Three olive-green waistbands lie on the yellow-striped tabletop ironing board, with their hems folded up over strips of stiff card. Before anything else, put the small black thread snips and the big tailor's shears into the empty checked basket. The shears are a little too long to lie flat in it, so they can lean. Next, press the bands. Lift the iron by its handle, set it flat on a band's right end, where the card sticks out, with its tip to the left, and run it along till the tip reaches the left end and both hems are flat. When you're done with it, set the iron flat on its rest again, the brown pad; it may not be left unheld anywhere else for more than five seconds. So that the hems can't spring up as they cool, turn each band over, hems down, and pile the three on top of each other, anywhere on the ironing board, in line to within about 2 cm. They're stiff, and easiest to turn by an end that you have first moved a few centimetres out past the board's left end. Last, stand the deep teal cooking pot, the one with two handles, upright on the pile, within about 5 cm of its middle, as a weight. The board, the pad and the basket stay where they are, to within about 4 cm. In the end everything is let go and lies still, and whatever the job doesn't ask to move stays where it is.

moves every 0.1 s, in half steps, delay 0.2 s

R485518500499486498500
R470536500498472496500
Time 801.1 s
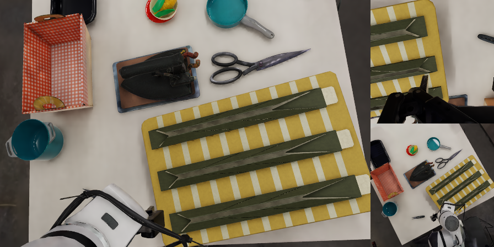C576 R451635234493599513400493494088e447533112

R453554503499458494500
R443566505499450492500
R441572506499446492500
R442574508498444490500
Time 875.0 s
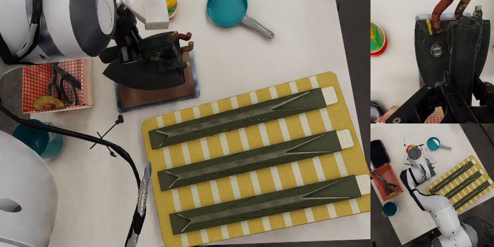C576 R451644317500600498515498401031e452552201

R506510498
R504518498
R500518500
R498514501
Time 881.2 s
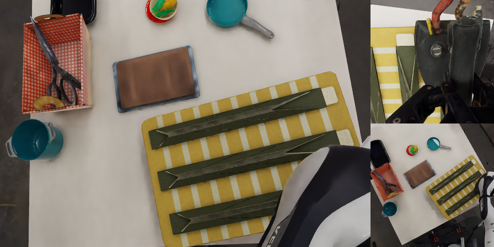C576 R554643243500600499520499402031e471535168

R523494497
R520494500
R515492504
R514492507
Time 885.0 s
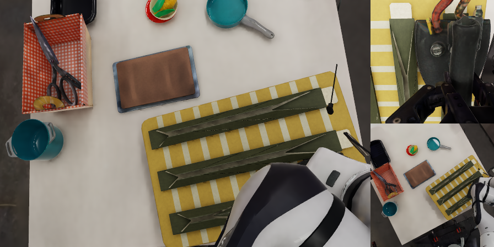C576 R539650240498600499522500402031e465532164

R382510453
R383510452
R386510453
R386510453502500495490
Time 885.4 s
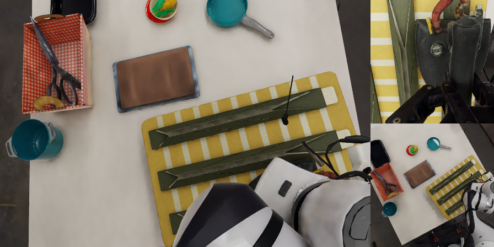C576 R524650237497600499521500402031e457529157

R389510454501500493490
R391510455502500495490
R391510455502502495490
R404510459502502495490e432498438
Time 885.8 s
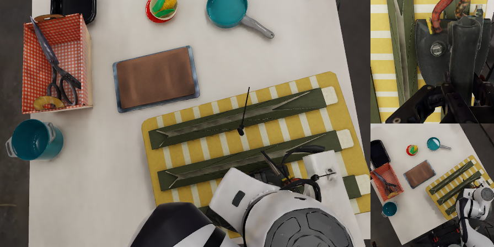C576 R510650234497600499522500403031e450527150

R413510461502504495490e436500443
R430510465502504495490
R444510467502504495490
R460510469502504495490
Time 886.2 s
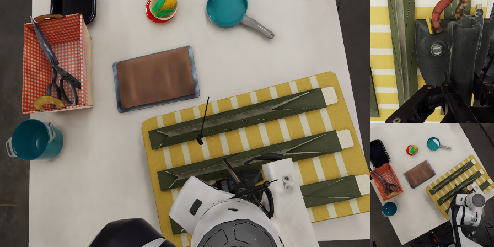C576 R497650231497600499523499403031e444527143

R468510472502504495490
R477496477502504495490
R482482479502504495490
R488456481502504495490
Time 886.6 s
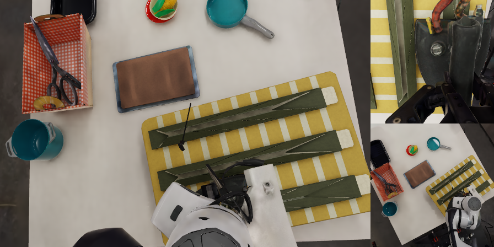C576 R492650229497600499523499403031e440527140

R491430484502504495490
R494436487502504495490
R497450493504504494490
R498470496504506494490
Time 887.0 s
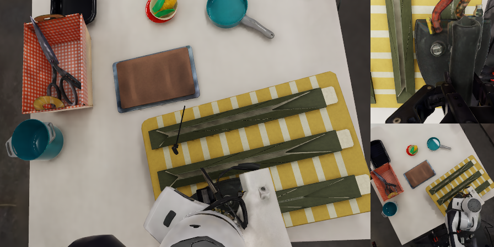C576 R490646228497600498523499403031e438527137

R498486496502506495490
R498494494
R498496494
R499496494
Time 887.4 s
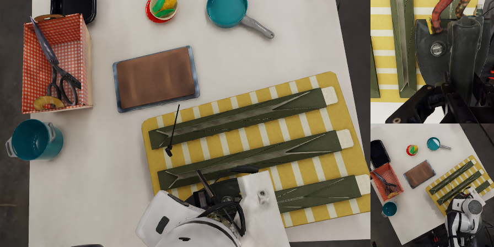C576 R490642228498600500523500403031e436528133

R499496494
R503498492
R504498494
R507500495
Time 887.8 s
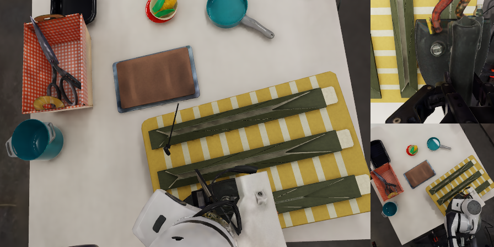C576 R489641228499600500521500402031e435528132

R506502498
R504502500
R503502503
R503500503
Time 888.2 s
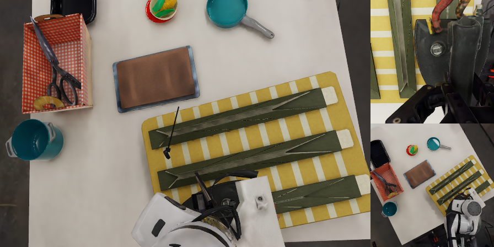C576 R490641227500600500520500402031e434528132

R503500503
R503500503
R503500503
R503500503
R503500503
R503500503
R528500520
R553500536
R561502541
R576504554
R585506559
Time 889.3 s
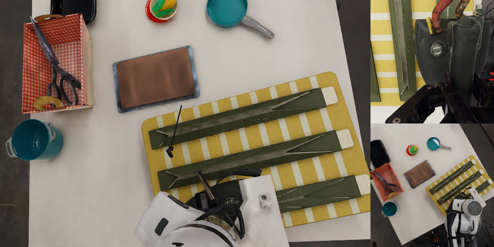C576 R493641228501600500521500402031e435528133

R591508565498498505490
R574508555498498505490
R577510556
R577510556
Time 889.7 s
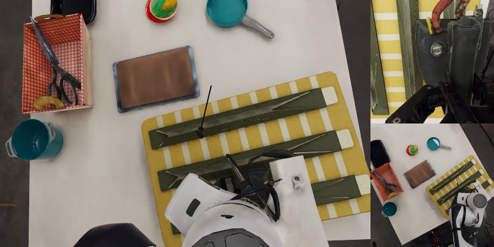C576 R503640234502600501520500402031e441527141

R585510559
R569510549
R572510551
R575512553495496504490
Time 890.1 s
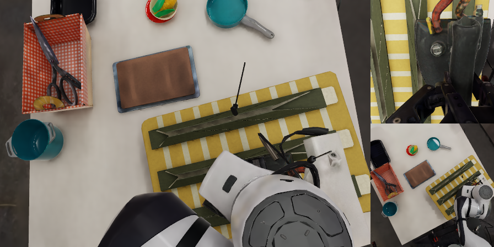C576 R513640241501600501520501402031e449527150

R581510556495496504490
R566510546495498504490
R567512545495498504490
R570512546494498507490
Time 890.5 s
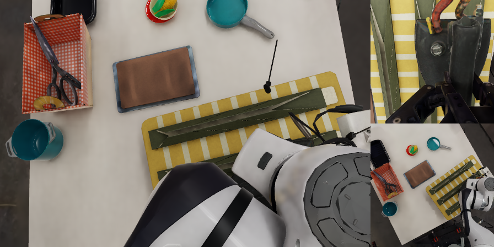C576 R524640248502600502521502402031e456529158

R576512550494498507490
R564512542494498507490
R568514547493498505490
R569516549493496505490
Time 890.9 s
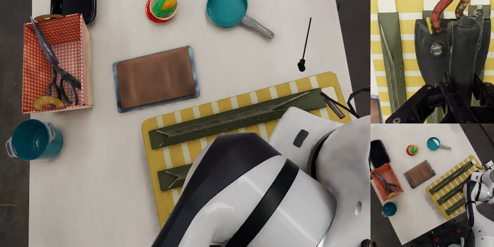C576 R534640254502600502520502402031e463532164

R564516547493496505490
R563526545495496504490
R560538542493498505490
R544550531493498505490
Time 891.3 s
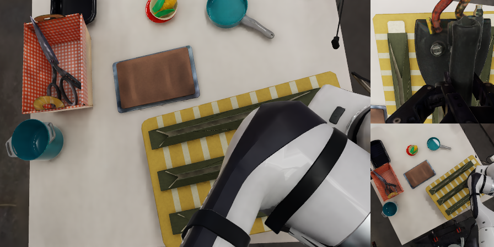C576 R543639260502600502520502402031e469536171

R532560523494498507490
R515562515494496507490
R506558508495496504490
R501550506495498504490
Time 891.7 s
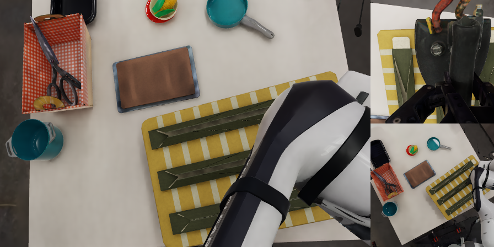C576 R550644264502600502520501402031e475540176

R501542506
R482532503
R465524500
R438522492
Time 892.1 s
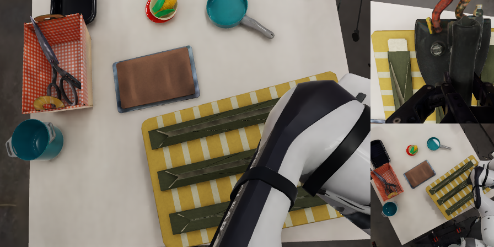C576 R551649264500600500520500402031e477542178

R411522486
R390520473
R376518464
R371516460
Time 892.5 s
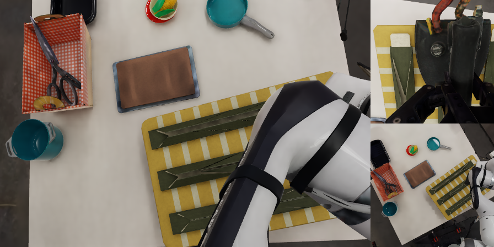C576 R547649266501600501522501402031e475541178

R372514457
R376512456
R380512454
R382510453
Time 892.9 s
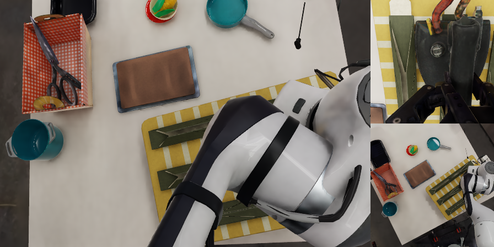C576 R532650264500600500523500403031e469537174

R382512453
R382512453
R382512455
R384510454
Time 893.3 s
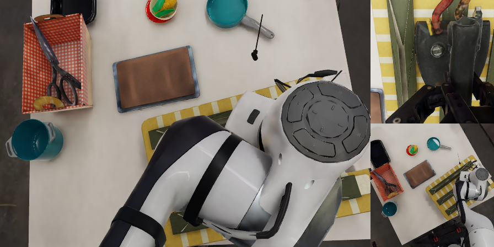C576 R518650261500600500523500403031e462533168

R384510454
R385510456
R387510455
R397510459
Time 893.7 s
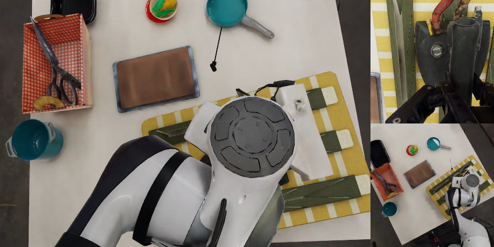C576 R504650257501600499523499403031e456530163

R409510461
R424510465
R434510468502504504490
R444510472
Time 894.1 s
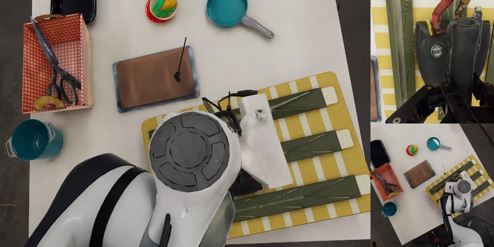C576 R492650254501600499523499403031e450528158

R452510475502504504490
R463496479502504504490
R470484480500506504490
R476458484500506504490
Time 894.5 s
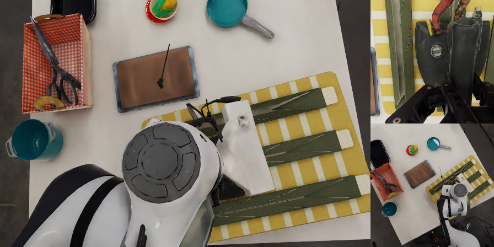C576 R486650253501600499524499403031e448528155

R478434484500506504490
R478440484500504504490
R479456487500504504490
R480476489498504505490
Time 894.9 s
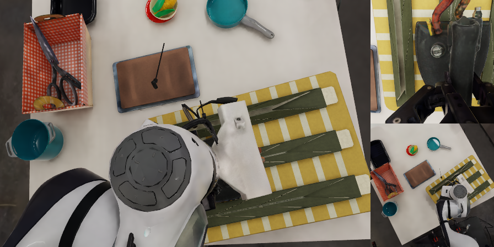C576 R486646252502600500523500403031e446527152

R479492492497504508490
R479500492497504508490
R480502494497504508490
R483500496498502505490
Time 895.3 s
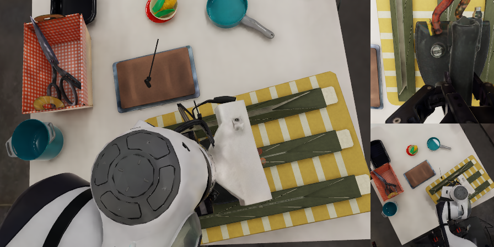C576 R485641251503600501523500403031e444527148

R490500498
R496498500
hold
R504498498
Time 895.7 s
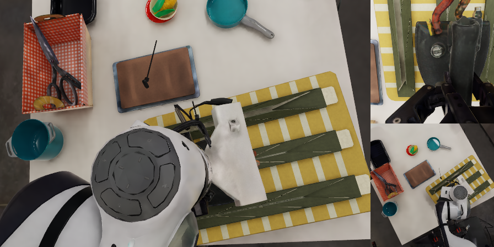C576 R483642250500600500522500402031e444527148

R504498500
hold
hold
hold
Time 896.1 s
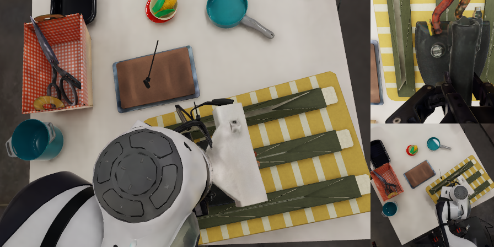C576 R483642250500600500522500402031e444527148

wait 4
R526500515
R551500532
R562500538
R579506551
R589512555
R596516561496494500490
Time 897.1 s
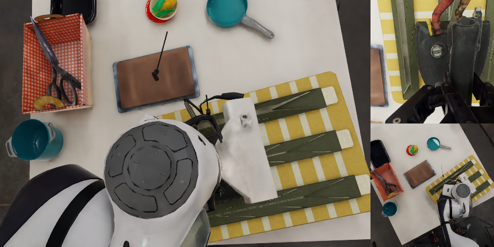C576 R487639253500600501520501402031e446527150

R579518551496494500490
R580518553496494500490
R583518556496494500490
R589518560497492499490
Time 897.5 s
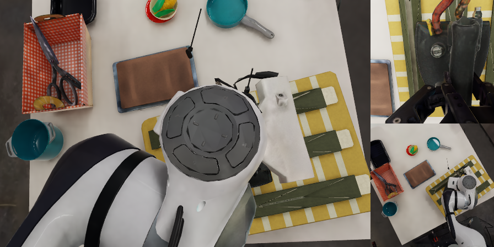C576 R498639260500600501519501402031e452529158

R576518550497492499490
R580518553497492499490
R580520553496494500490
R586520559496494500490
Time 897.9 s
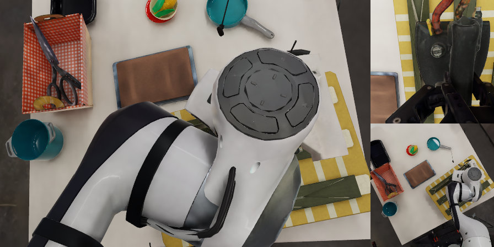C576 R508639267500600501519501402031e457531165

R574520551496492502490
R580522553498492501490
R583524556498492501490
R589524560496492500490
